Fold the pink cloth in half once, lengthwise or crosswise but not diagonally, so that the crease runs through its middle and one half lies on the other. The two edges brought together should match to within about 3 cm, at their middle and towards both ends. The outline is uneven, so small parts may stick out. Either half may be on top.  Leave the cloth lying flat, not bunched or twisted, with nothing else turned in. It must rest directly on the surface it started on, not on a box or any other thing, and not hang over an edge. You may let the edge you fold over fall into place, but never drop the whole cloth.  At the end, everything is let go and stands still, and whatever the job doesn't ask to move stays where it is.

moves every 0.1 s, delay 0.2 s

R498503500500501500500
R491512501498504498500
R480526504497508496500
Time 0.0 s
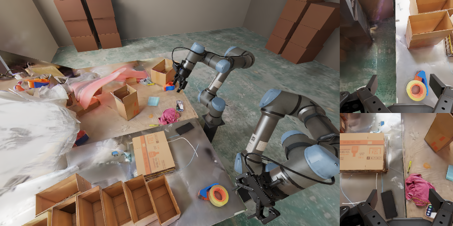C547 R509658454457589486471501596088 L564657278456588485470501595088

R470541509494512494500
R464555515493515493500
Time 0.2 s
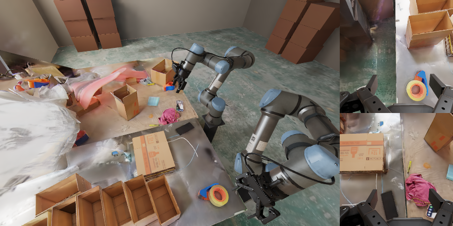C547 R507660454457589486474502596088 L564657278456588485470501595088

R461567525491518492500
R461579536490521491500
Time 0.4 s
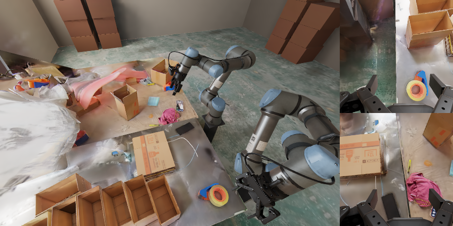C547 R501668456460590486482507598088 L564657278456588485470501595088

R466587547488524491500
R475593557486525491500
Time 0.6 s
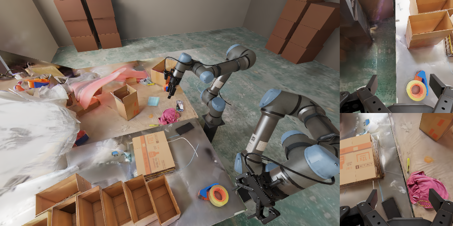C547 R493681461463592485494513599088 L564657278456588485470501595088

R487594565485526492500
R501594569485526493500
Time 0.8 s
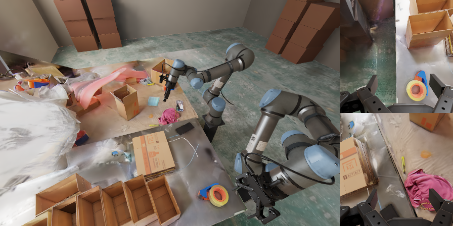C547 R487697470465592484510521597088 L564657278456588485470501595088

R514590568485526494500
R526583564485525495500
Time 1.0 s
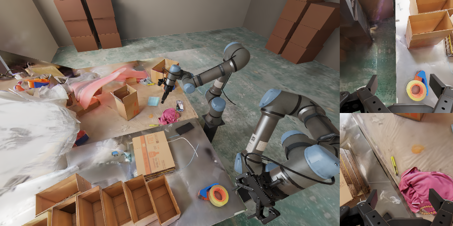C547 R485715482467592480527529592088 L564657278456588485470501595088

R534573557485524496500
R539563548486522497500
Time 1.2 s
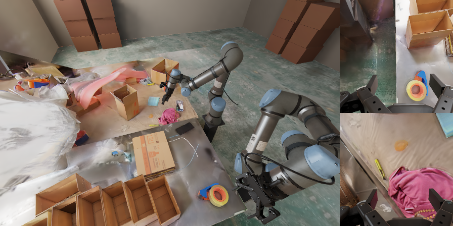C547 R488731494467591477543537583088 L564657278456588485470501595088

R539552538488520498500
R535540528490516499500
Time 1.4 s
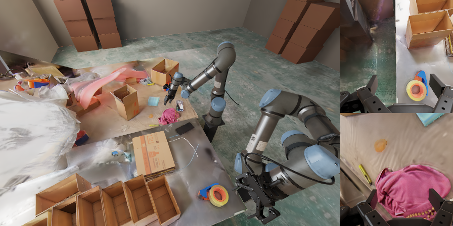C547 R495744505465590473555543571088 L564657278456588485470501595088

R528529519493512499500
R518517511495507500500
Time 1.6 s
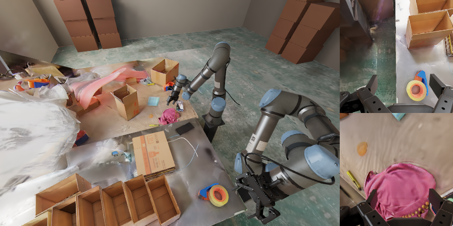C547 R502753511462588471564547561088 L564657278456588485470501595088

R508507504498503500500
R502502501
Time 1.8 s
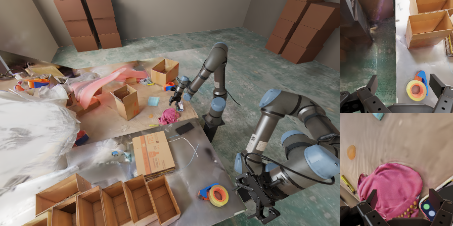C547 R506758515461587470568549554088 L564657278456588485470501595088

hold
hold
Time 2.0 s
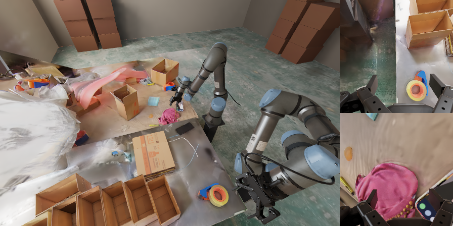C547 R508759515460586470569550552088 L564657278456588485470501595088

hold
R500503501500500500460
R500506502500499500460
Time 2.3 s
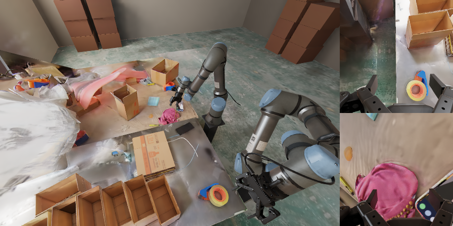C547 R508759515460587470569550552088 L564657278456588485470501595088

R500506502500499500460
R499505502500499500462
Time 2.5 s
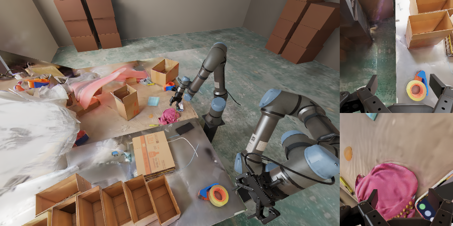C547 R508760515460587470569550552078 L564657278456588485470501595088

R499505501500499500477
R499506502500499500487
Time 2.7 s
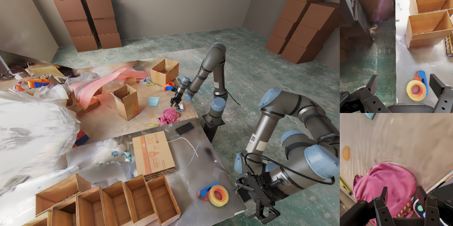C547 R508761516460587469568550553050 L564657278456588485470501595088

R499505501
R499504501
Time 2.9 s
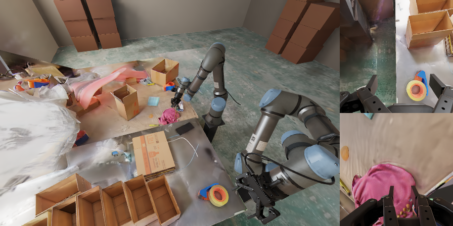C547 R508762516461587469568550553032 L564657278456588485470501595088

R499503501
R500504500
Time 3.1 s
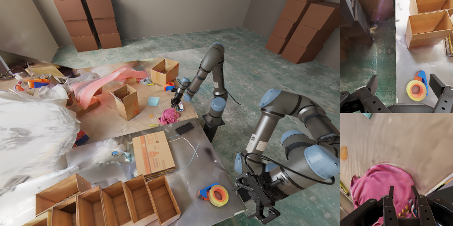C547 R508763516461587469568550554032 L564657278456588485470501595088

R499503500
R499503500
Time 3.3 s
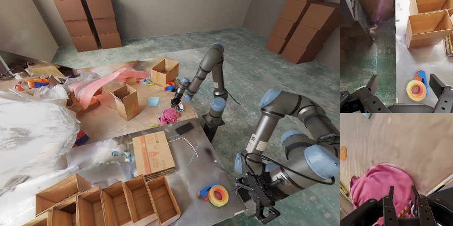C547 R508764516461587469568550554032 L564657278456588485470501595088

R500503500
R500502501
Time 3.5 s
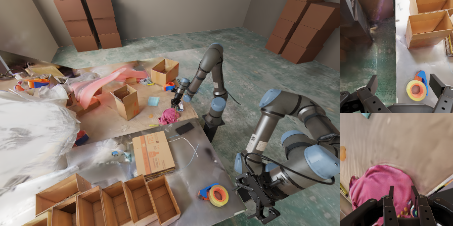C547 R508764516461587469568550554032 L564657278456588485470501595088

R500502501
R500502500
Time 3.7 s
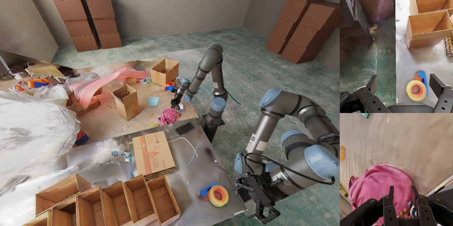C547 R508765516461587469568550554032 L564657278456588485470501595088

R499503500
R499503500
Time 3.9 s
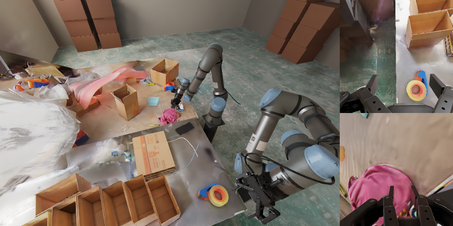C547 R508765516461587469568550554032 L564657278456588485470501595088

R500503500
R499502500
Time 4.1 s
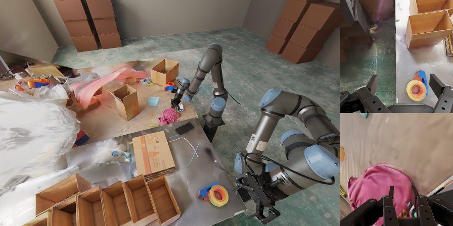C547 R508766516461587469568550554032 L564657278456588485470501595088

R500502500
R500503500
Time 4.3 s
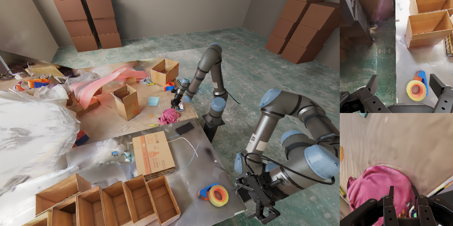C547 R508766516461587469568550554032 L564657278456588485470501595088

hold
hold
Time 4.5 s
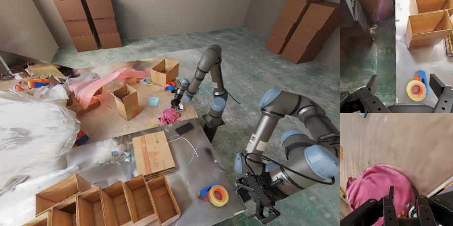C547 R508766516461587469568550554032 L564657278456588485470501595088

hold
hold
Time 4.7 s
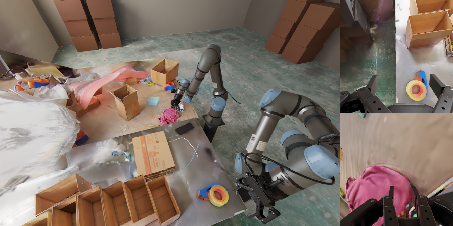C547 R508767516461587469568550554032 L564657278456588485470501595088

R500500500500499500468
R500500500500499500468
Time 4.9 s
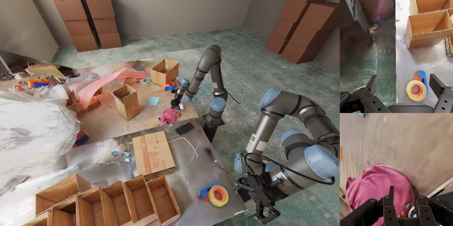C547 R508767516461587469568550554032 L564657278456588485470501595088

R500500500500499500471
R499499500500500500486
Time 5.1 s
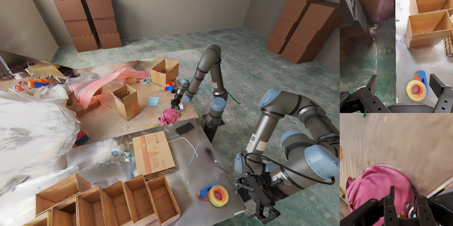C547 R508767516461587469568550554022 L564657278456588485470501595088

R499499500500500500492
R499500500500500500492
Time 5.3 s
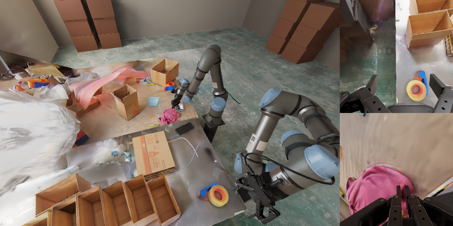C547 R508767516461587469568550554009 L564657278456588485470501595088

R500500500500500500492
hold
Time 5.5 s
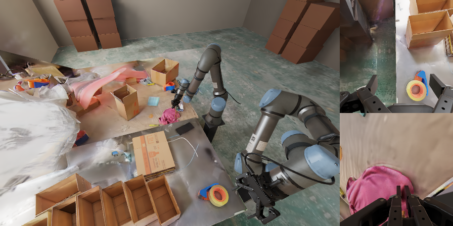C547 R508767516461587469568550554009 L564657278456588485470501595088

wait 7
R500492501506500496492
R499484501512500492492
R498478501516500490492
R498480501516500490492
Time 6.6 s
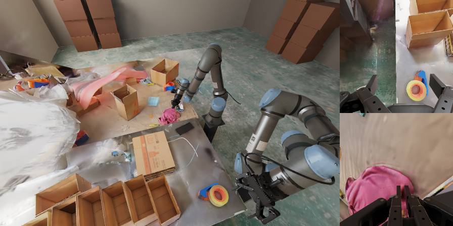C547 R508766516464589472569546556009 L564657278456588485470501595088

R497481501516500490492
R496481501516500490492
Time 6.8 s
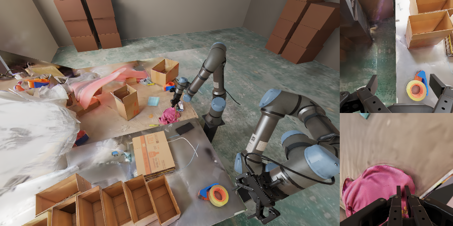C547 R508762516470594482572535560009 L564657278456588485470501595088

R496482500516500491492
R495482500516500491492
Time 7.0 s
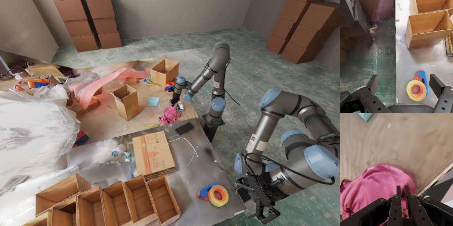C547 R507758517477597492574523563009 L564657278456588485470501595088

R494483500516500491492
R494483501516500490492
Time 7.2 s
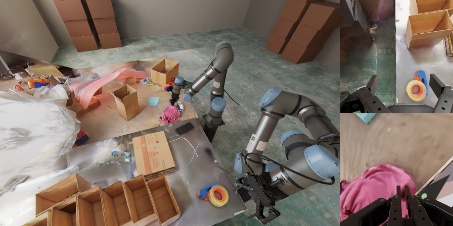C547 R507755517483598502575512565009 L564657278456588485470501595088

R494484500516500491492
R493483499516500491492
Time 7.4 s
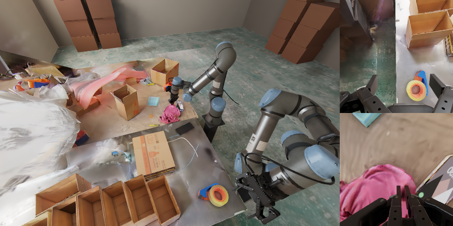C547 R506752517489599512575501566009 L564657278456588485470501595088

R491483497516500492492
R490482497516499492492
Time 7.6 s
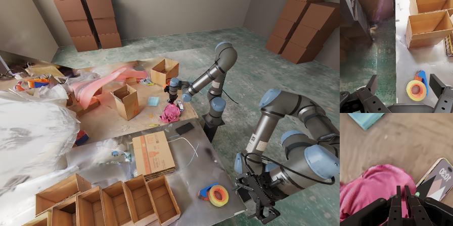C547 R505749517495597522575489565009 L564657278456588485470501595088

R490484495516499492492
R490485495516499492492
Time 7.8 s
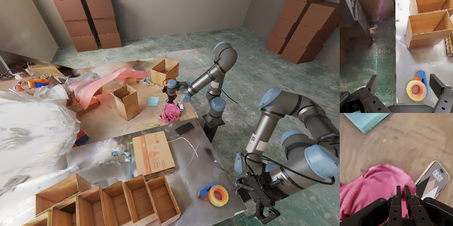C547 R504746516500595532574478564009 L564657278456588485470501595088

R489486492517499491492
R489486492517498491492
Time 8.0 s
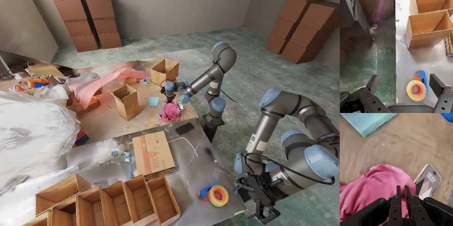C547 R502743515505591542572468562009 L564657278456588485470501595088

R488487489517498491492
R488488489516499491492
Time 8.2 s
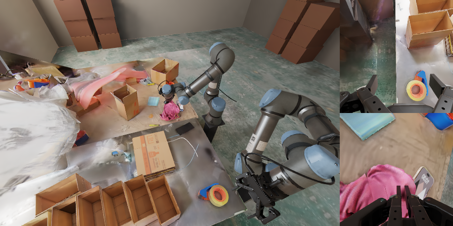C547 R500741514510585551569457558009 L564657278456588485470501595088

R492493492510499495492
R496498497504500498492
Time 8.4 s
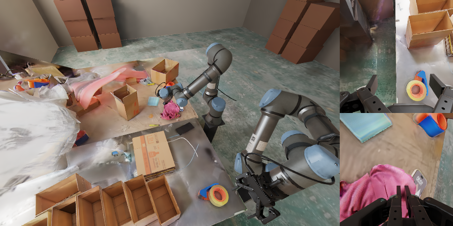C547 R498738512514579560566447554009 L564657278456588485470501595088

hold
hold
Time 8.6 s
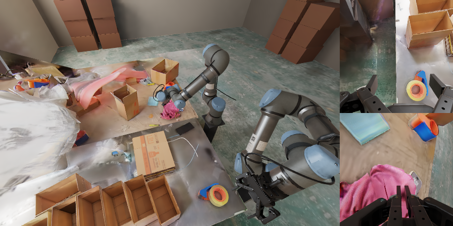C547 R497737511516574565564442551009 L564657278456588485470501595088

hold
hold
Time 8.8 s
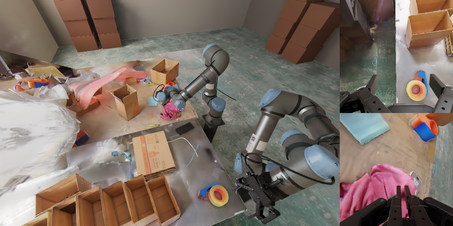C547 R497737511516574565564442551009 L564657278456588485470501595088

R494503493501499498492
R479512474506495494492
R463525449512491490492
